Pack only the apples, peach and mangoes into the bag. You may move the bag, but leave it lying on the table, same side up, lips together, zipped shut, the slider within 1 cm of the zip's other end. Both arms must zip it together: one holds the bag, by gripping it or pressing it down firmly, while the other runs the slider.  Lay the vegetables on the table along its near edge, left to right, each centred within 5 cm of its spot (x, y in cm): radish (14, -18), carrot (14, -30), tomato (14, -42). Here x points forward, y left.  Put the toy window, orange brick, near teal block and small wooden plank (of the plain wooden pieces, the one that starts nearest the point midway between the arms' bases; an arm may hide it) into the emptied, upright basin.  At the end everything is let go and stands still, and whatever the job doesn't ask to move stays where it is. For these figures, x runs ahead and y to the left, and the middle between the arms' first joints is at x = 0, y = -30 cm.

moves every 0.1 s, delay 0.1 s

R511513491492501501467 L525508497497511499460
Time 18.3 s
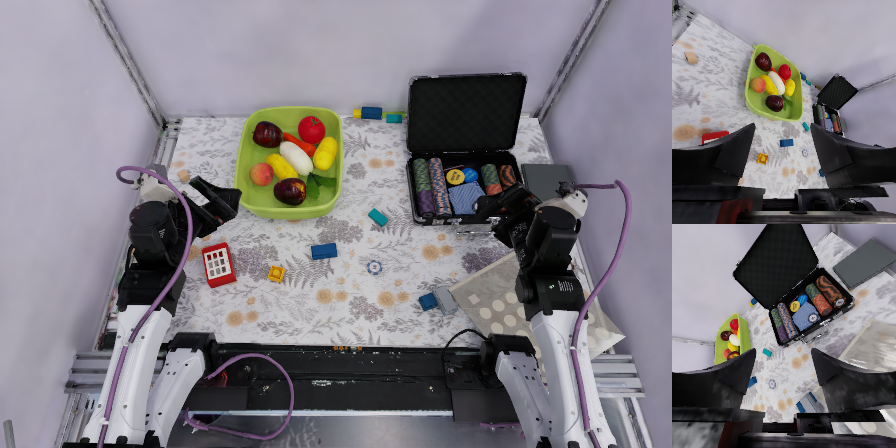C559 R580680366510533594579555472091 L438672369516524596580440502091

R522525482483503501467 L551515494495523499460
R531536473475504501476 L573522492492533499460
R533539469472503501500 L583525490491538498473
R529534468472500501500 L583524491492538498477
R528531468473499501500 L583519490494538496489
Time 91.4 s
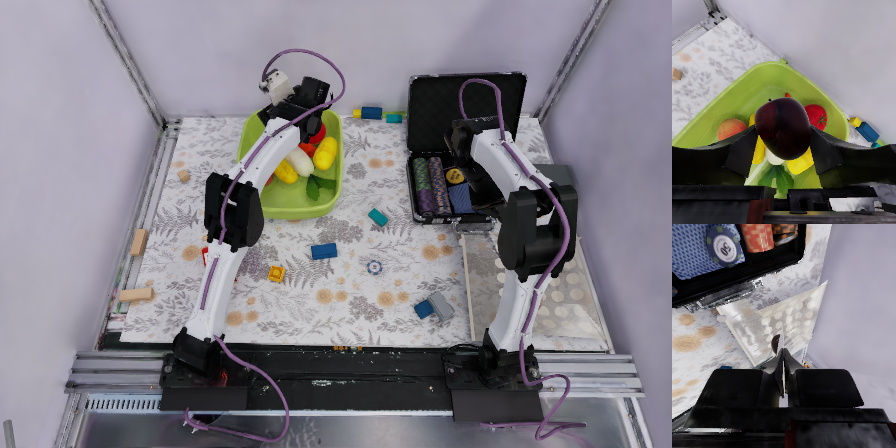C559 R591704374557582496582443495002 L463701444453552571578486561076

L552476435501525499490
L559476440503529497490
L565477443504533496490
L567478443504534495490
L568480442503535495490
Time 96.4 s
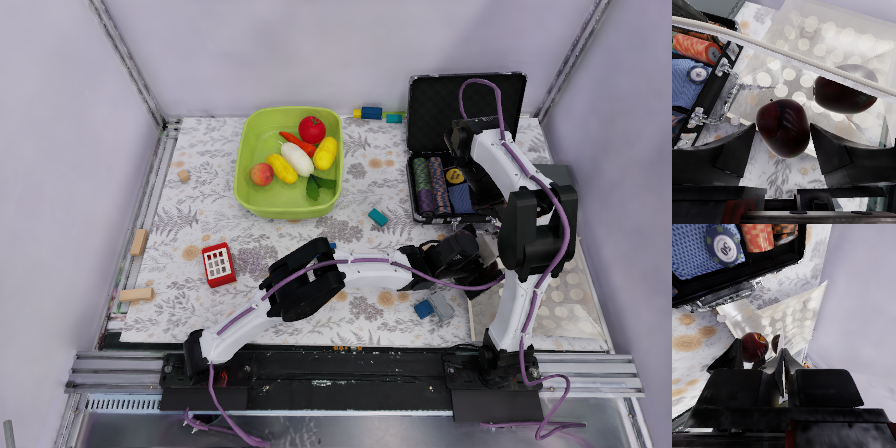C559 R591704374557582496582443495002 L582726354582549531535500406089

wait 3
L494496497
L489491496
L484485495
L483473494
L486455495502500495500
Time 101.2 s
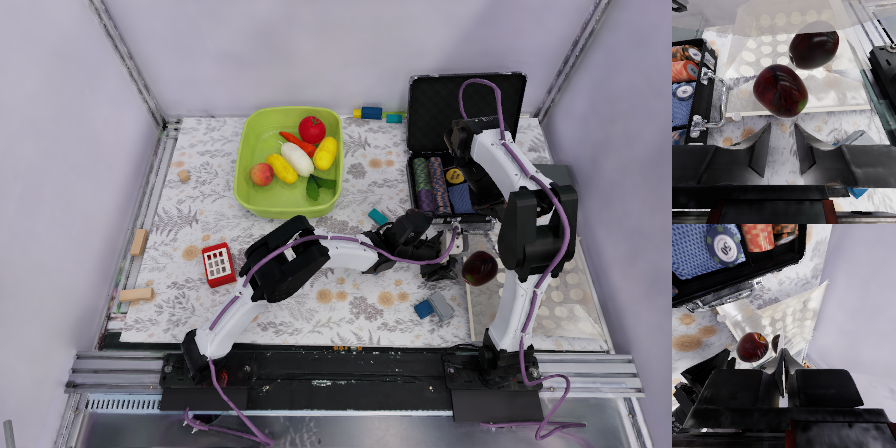C559 R591704374557582496582443495002 L568729353592537490487504401040

L502499488505523487500
L504490491505517489500
L513485494505510489500
L521484496505506487500
L528485498505504486500
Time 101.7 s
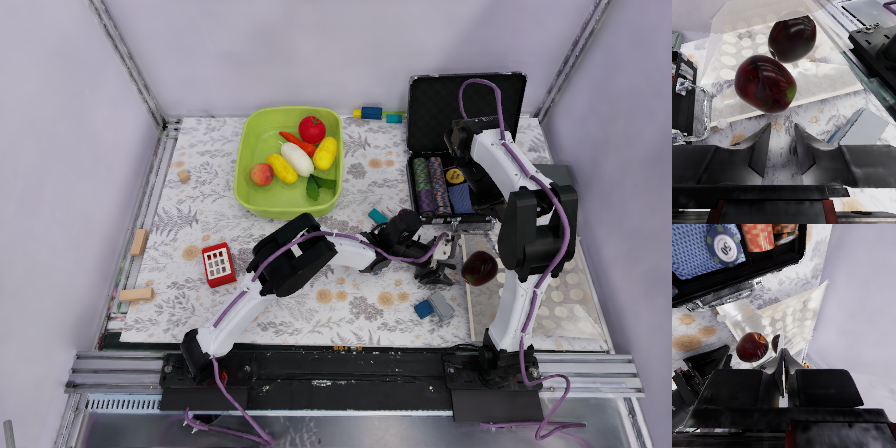C559 R591704374556582496582443495002 L568733351592529475471507404040

L530486500504502485500
L532485498503501486500
L532484496502501486500
L532484497502500487500
L532485498502499487500
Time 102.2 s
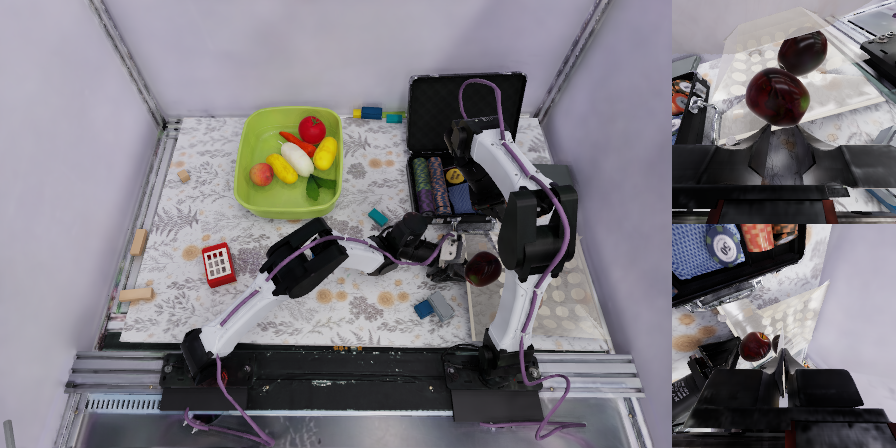C559 R591703374557582496582443495002 L576732353595519475473513405040

L533484497504498488500
R498502500 L535484496505498488500
R496503500500500503498 L537484496506496489500
R494504500500500504498 L539484497507495490500
R490506500500500506497 L531485497506495492500
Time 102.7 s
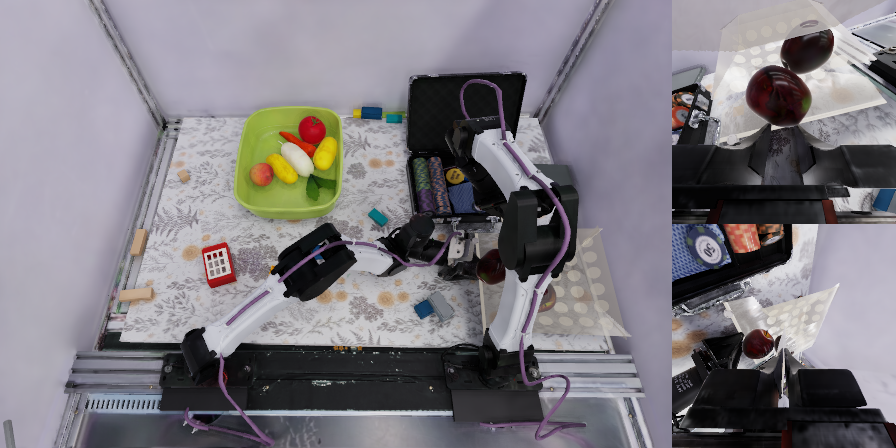C559 R594702374562578496578437495004 L584732355596511475473515405040

R487508500500500508497 L529486497506494493500
R484510503503501510497 L527485500506494493500
R484512508506502510497 L525488507506492494500
R482514510507503511497 L519491511505492495500
R481515511508504511496 L517490511505491496500
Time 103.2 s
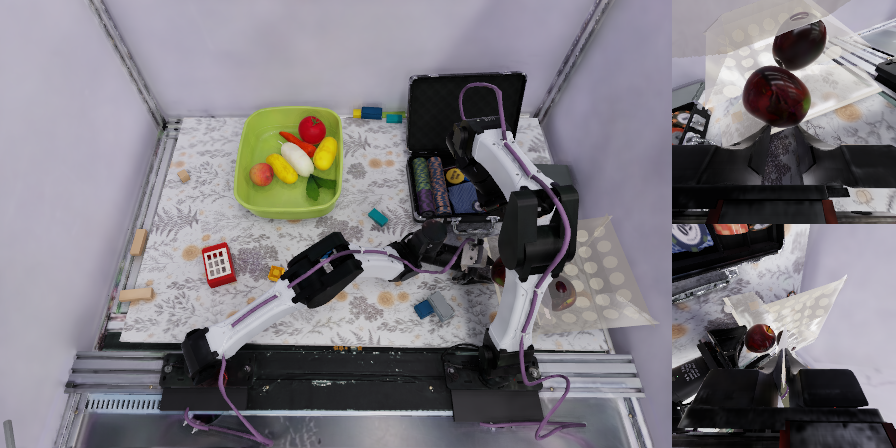C559 R596699371566575492575434502005 L592731352596507474473519406040

R481515511508504511496 L519489510504491496500
R481515511508504512496 L521489510505491496500
R481515511508503512495 L522488509505491495500
R480515511507503512495 L522488508504490495500
R480515511507502512494 L520488508504490495500
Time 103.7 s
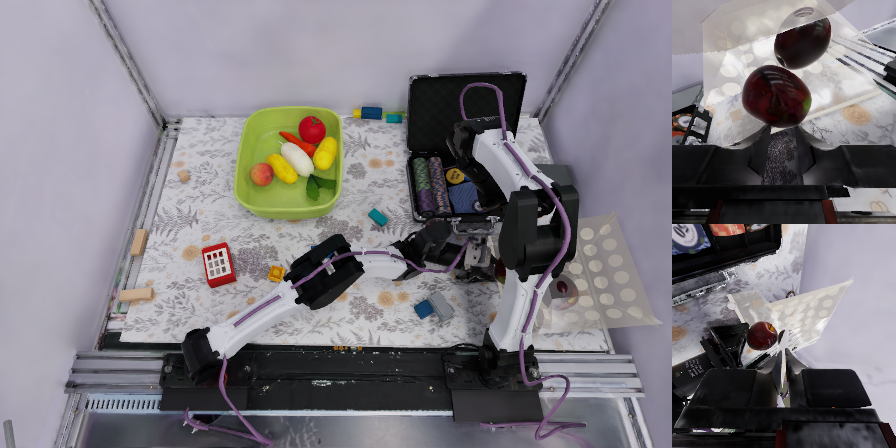C559 R597699371566575492575434501007 L594731353596507474473521406040

R479515511507502512494 L517488508504490496500
R479516511507502513493 L514488508504490496500
R479516511507502513493 L513489508504490496500
R479516511507502513493 L513489508504490496500
R479516511507502513493 L513489508504490496500
R479516511507502513493 L513488508504490496500
R479516511507502513493 L513489508504490496500
R479516511507502513493 L513489508504490496500
R479516511507502513493 L506489508503492497500
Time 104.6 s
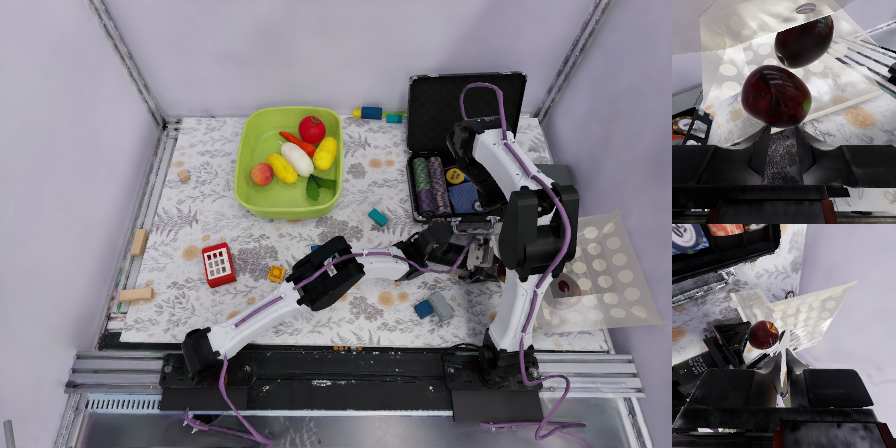C559 R597699371566574492575433501008 L596731353596506474474521406040

R479516511507502513493 L500489509503493498500
R479516511507502513493 L493489509503494499500
R479516511507502513493 L487490509502495500500
R480515511507502512493 L483489510501497502500
R482514512508502510493 L482488510501499502500
R485512512508502509494 L481487508501500502500
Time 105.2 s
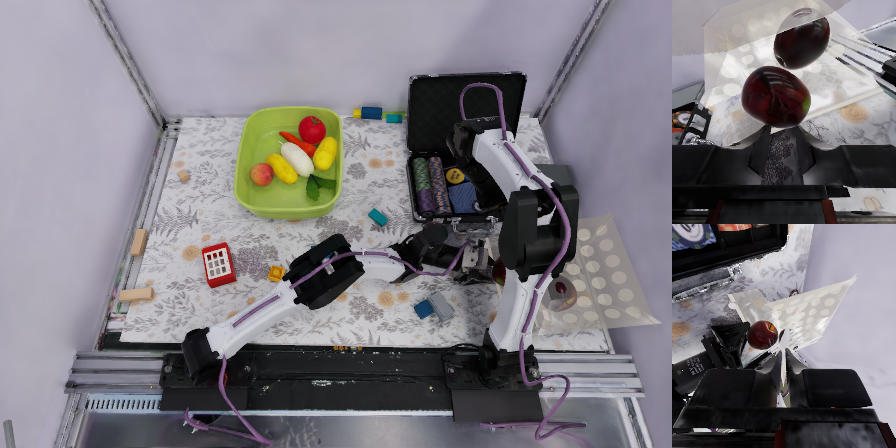C559 R595700370564577491577436501007 L592732352597507475474521406040

R487512512508503508494 L479487508501501503500
R489511512508503507495 L478486507501502504500
R490510513509503506496 L478485506501502504500
R492509513509503505497 L478484506501502504500
R494507513509503503497 L478484505501503504500
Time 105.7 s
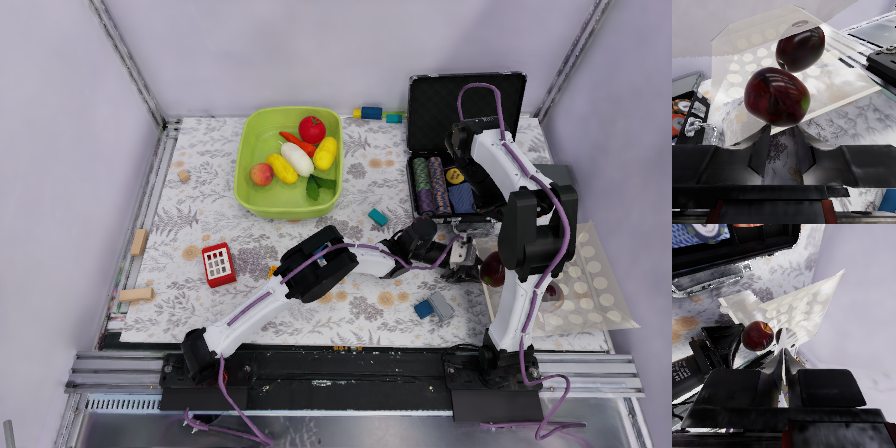C559 R593702370559580490580441502003 L584732353595511472471517406040

R497505512508503501498 L479483504501503503500
R500503512508502499498 L479482504501503503500
R502501511507502498498 L485483502501502502500
R505499510506501496498 L487483499501502502500
R508497508505501495498 L488483498501502502500
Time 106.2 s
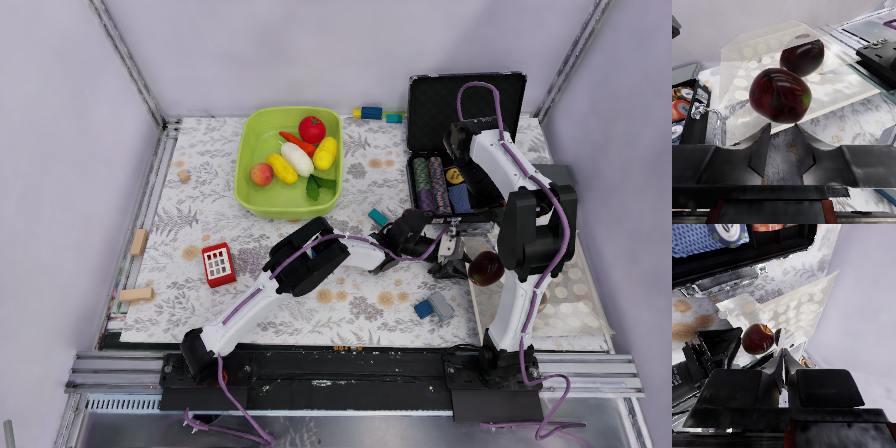C559 R590704371554584491584446499002 L577731354595515471469513406040

R508497508505501495499 L487483498501502502500
R508497508504500495499 L490481498
R508497507504500496499 L490480499
R507498507503500496499 L490480499501502500500
R506498505502499497499 L489479498501502501500
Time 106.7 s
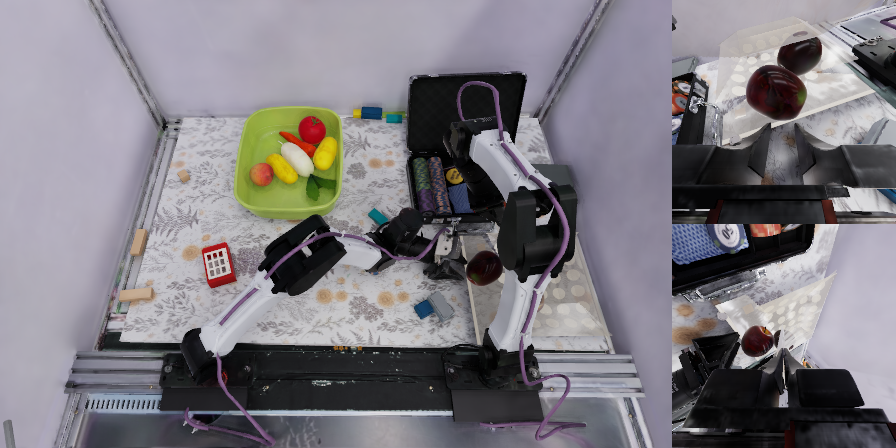C559 R590704372555583493583445497002 L574732354594518472469511405040

R504497503 L489477499
R502498501 L493474499502503499500
R502498499 L496474499503503497500
R502498499 L498474500503503496500
R501498499 L499474499503503496500
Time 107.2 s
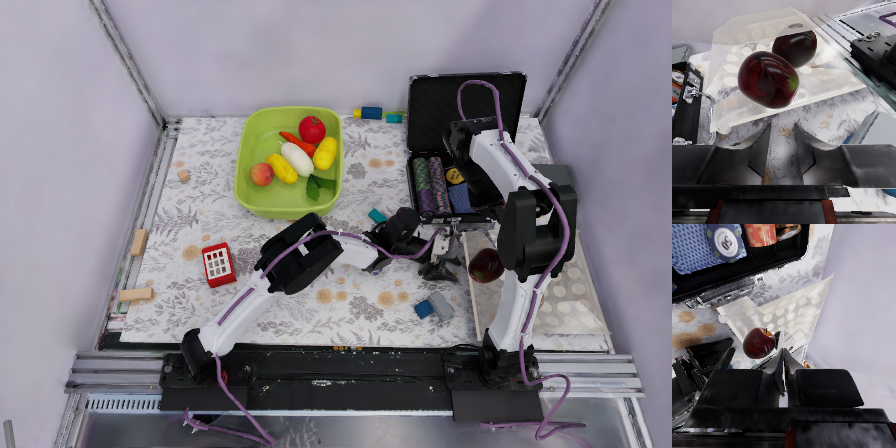C559 R590704373556582495582444496002 L571733354593522472470507405040

R501498499 L499474499503503496500
R501498499 L499474499503503496500
R501498499 L500475499503503496500
R501498499 L500480499503503496500
R501499499 L500491499502502498500
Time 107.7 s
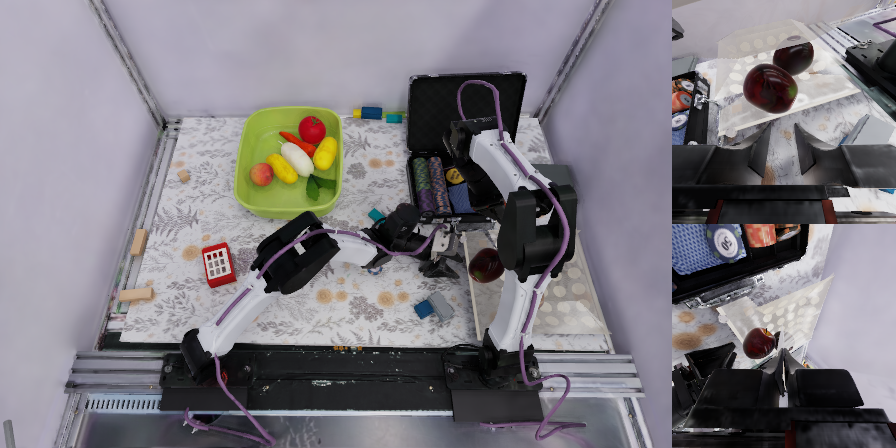C559 R590704373556582495582443496002 L571727354594520471468510406040

L499502499
R501499499 L499508499
L499508500
L499508500
L499508500
R500499498 L499507500
R501499499 L500507500
L500507500
L500506500
L500506500
L500506500
R500499498 L500506500
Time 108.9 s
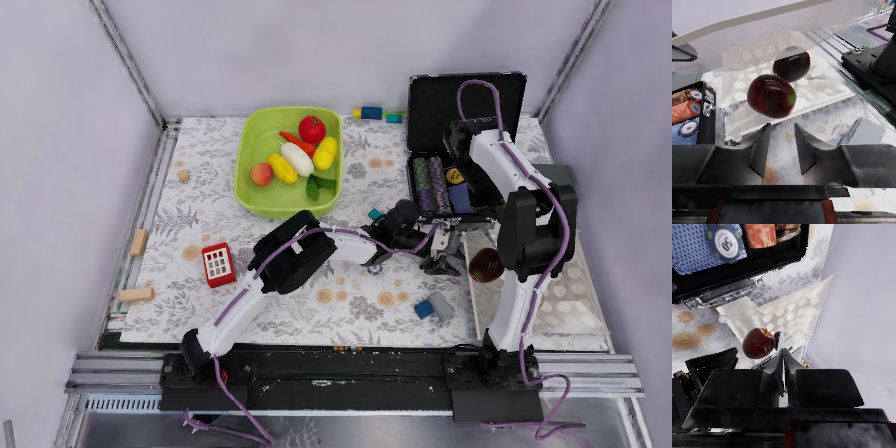C559 R591704373557582495582443496002 L571724353593519469467512406040

R500499498 L500505500
L500505500
L500505500
L500503500
hold
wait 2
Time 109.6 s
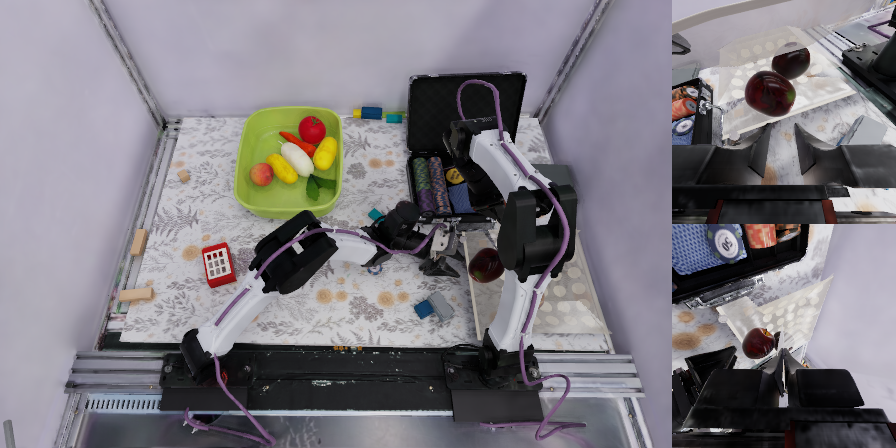C559 R591704373557582495582443497002 L571726353593519469467512406040

hold
L507499500499498498500
L514500500499497497500
L520500501499495495500
L525496503499495494500
L531488501500495491500
L534480500502495489500
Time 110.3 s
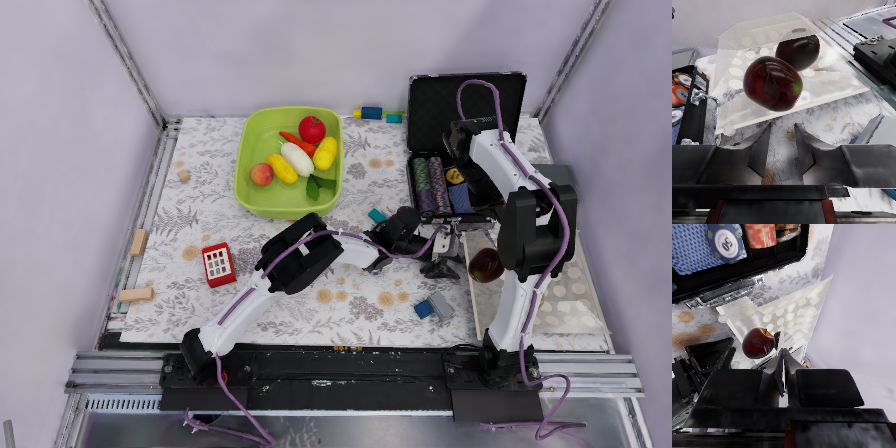C559 R591704373557582495582443497002 L573732355594520474472508404040

L535477500503495489500
R498501499 L535478500503495489500
R495502499 L537477499504495488500
R493503499500501504499 L538477499505494488500
R490505498500501506499 L538477499505494488500
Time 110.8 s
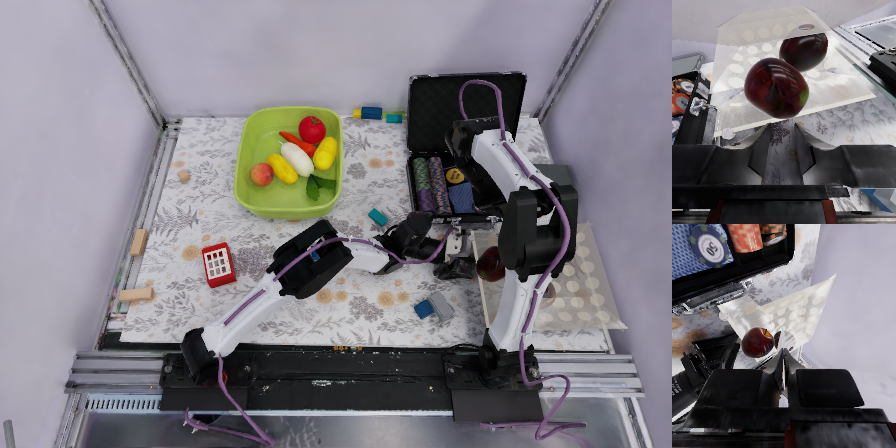C559 R594702374562579496579438496002 L581733356596515478476509403040

R488506498500501507498 L538478499505493489500
R484507498500501509498 L537478498506493490500
R481510498500501511498 L535478498506493491500
R478511497500501512498 L531478498506493492500
R476513497500502513497 L526479497505494492500
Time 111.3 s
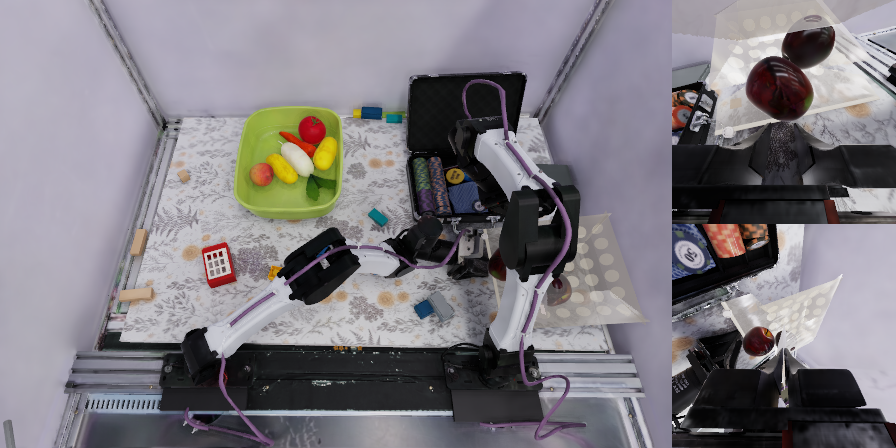C559 R598700374567574497574433496004 L589733357598511482481512403039

R475513497499501514497 L525479497506494492500
R474513497499501514496 L525479496506494492500
R474514497499501514496 L526479496506493492500
R474514496499501514496 L528479496507493492500
R474514496498501514496 L530478496508493491500
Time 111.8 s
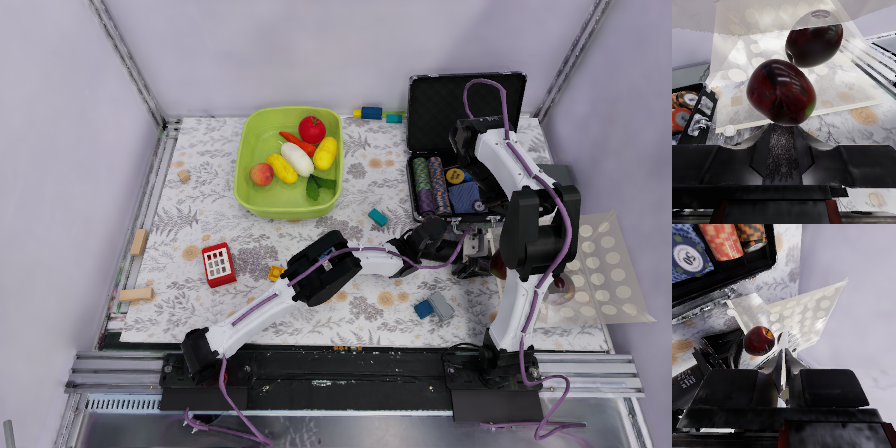C559 R598700375567574497574433495005 L592733357598510483482509402038

R474513495498501514495 L528478495510493491500
R474513495498501514495 L527477495511492490500
R474513494498501514495 L527477495513491490500
R474514494498501514495 L526477495513491490500
R474514494498501514495 L526477495513491490500
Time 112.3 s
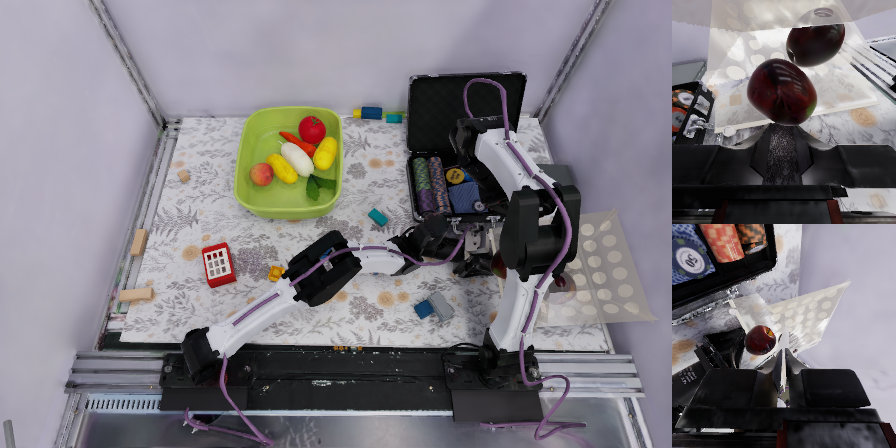C559 R598700375567574498574433495006 L592733358598511481480506402037

R474514494498501514495 L526477495513491490500
R474514494498501514495 L525477495513491490500
R474514494498501514495 L525477495513491490500
R474514494498501514495 L517478495512493491500
R474514494498501514494 L509479495511496492500
R474514494498501514494 L501481494511498493500
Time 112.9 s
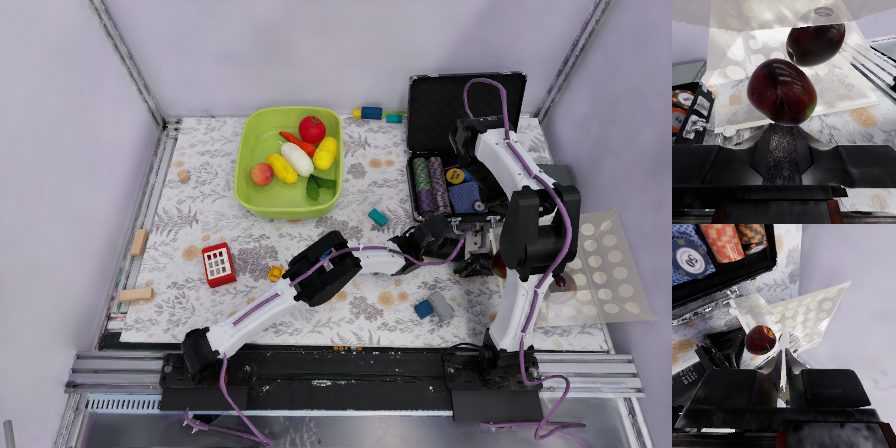C559 R598700375567574498574433495006 L592733358598510481480506402037

R474514494498501514494 L494482493510501494500
R474514494498501514494 L487483493508503497500
R476513495498501513495 L482484494505506499500
R479512496499502512495 L480484496503506500500
R483511497500502510495 L479483497502507501500
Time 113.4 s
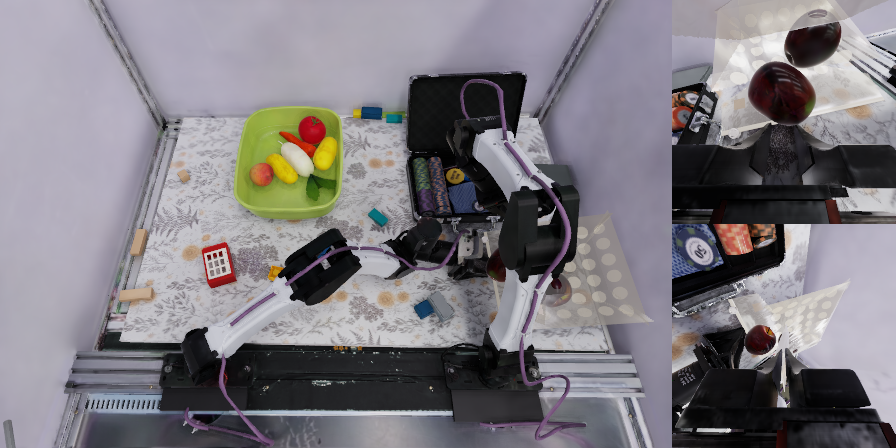C559 R595701374564577496577436498006 L588732356598509481480512403038

R487510499501503508495 L479482496501506501500
R490508500501502506500 L479483495500506502500
R492506500501502505500 L479482496499504502500
R496504500501502503500 L481480498499503501500
R500502500 L487480499
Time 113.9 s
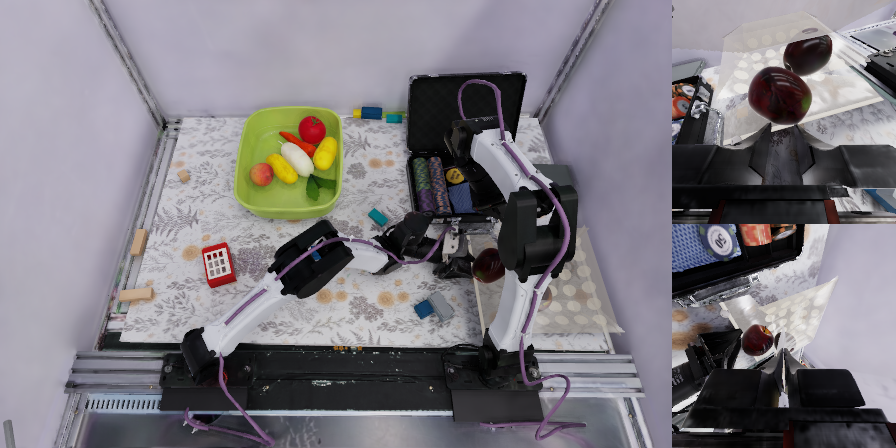C559 R591703373557582495582443498003 L579732356596512475474509404039

R503500501 L490477499500502500500
R505499501501501497499 L491475499
R505499501501501497499 L490474499500502500500
R506498501501501496499 L494474497
R507498501501500496499 L493471497
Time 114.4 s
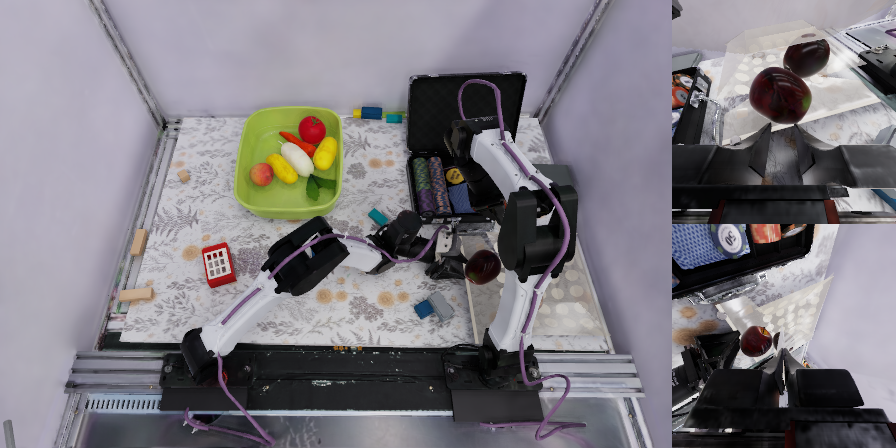C559 R590704373554584494584446497002 L575732355596515475474506404039

R507498501501500496499 L490467499500502499500
R506498501501500496499 L490467499
R506498501501500496499 L494467500501502497500
R505499501501500496499 L499468500502502496500
R505499501500500497499 L501469499502503495500
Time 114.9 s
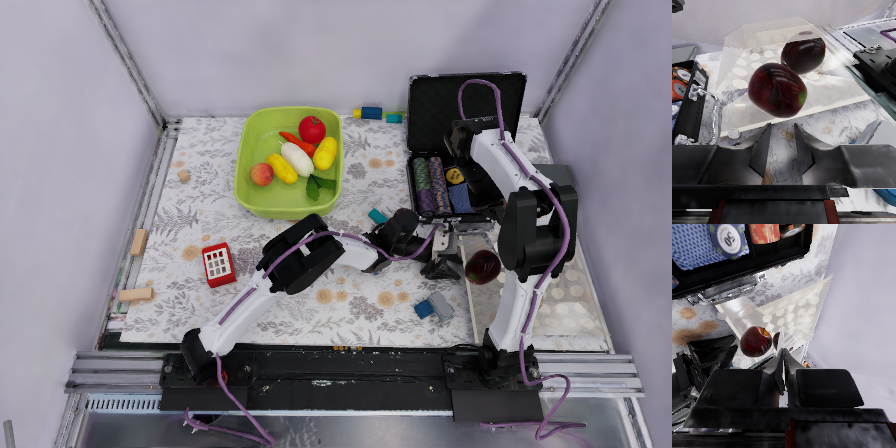C559 R590704373555584494583445496002 L572732355595517475474503403039

R504499501 L501469499502503495500
R503499500 L502468499502503495500
R502499500 L502470500503502495500
L502476500502501496500
L501487501
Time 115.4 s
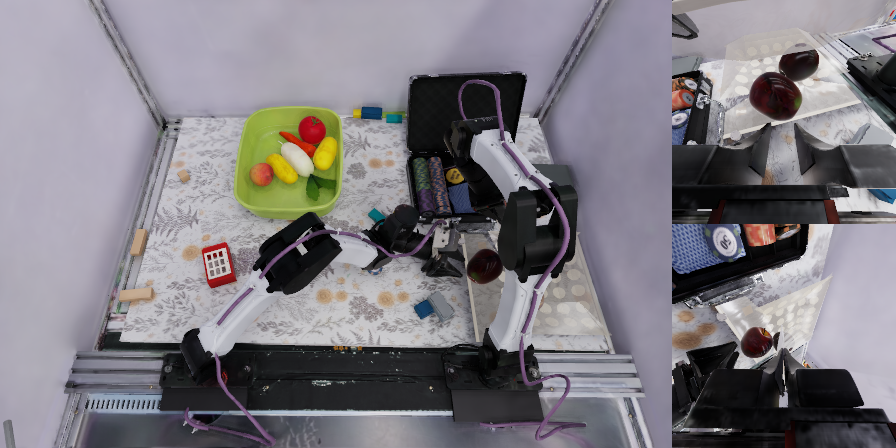C559 R591704373556583495583444496002 L572726354595515473472505404039

hold
L499508500
L500508501
L500508500
L500508500
L500508500
L500508500
L500508500
L500508500
L500507500
L500507500
L500507500
L500505500
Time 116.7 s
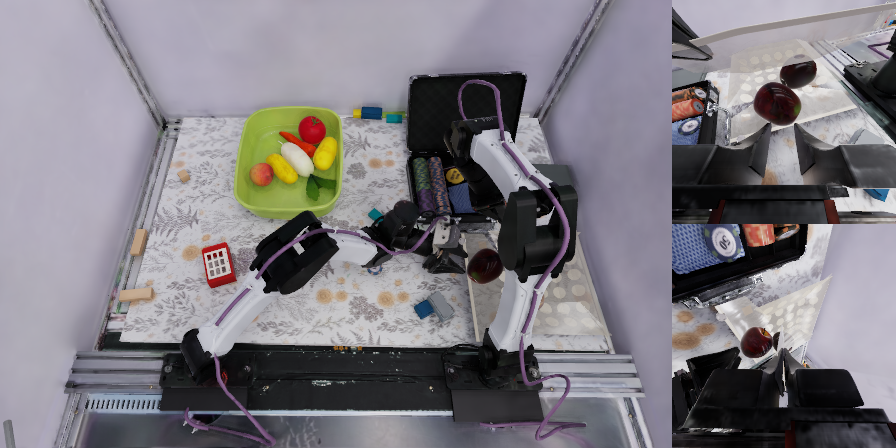C559 R591703373556582495582443496002 L572723354595514473472506404039

hold
hold
L500498501
L500498500
L506497500
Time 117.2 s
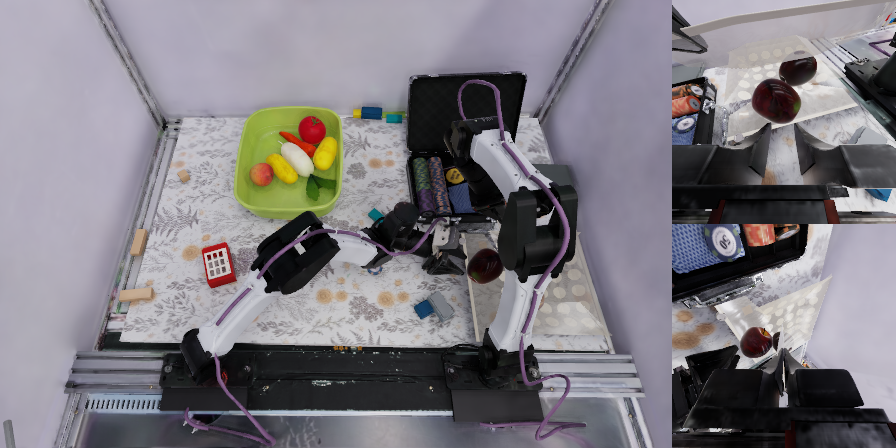C559 R591703373556582495582443496002 L572724354595514473472506404039

L512498500500499498500
L519499500
L523498502500498497500
L520495501501499497500
L519493497
L518493497501500497500
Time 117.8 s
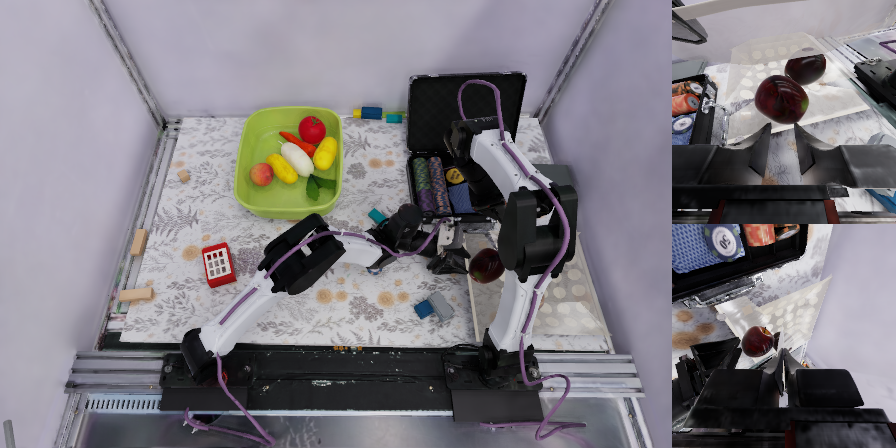C559 R591703373556582495582443496002 L576727356596514475474505404039

L519493498
L515496498
L514497497
L513496497500499499500
L514496497
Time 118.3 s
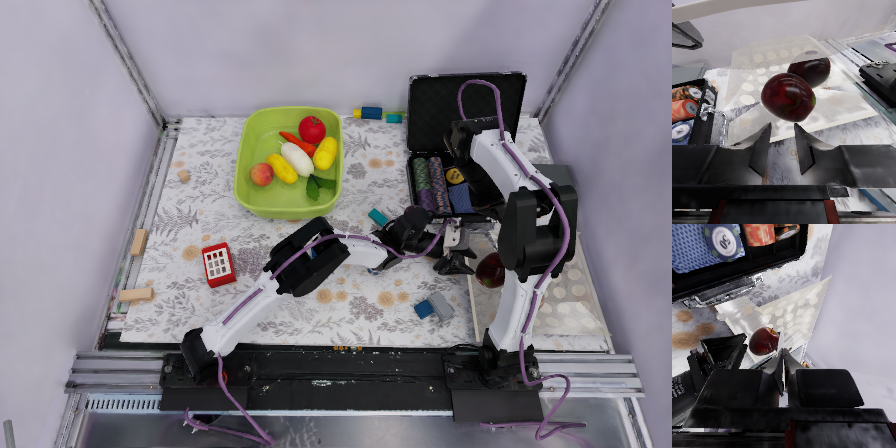C559 R591703373556582495582443496002 L580728356596512475475506403039

L515497497
L513497497
L510496497
L507496497
L506494497
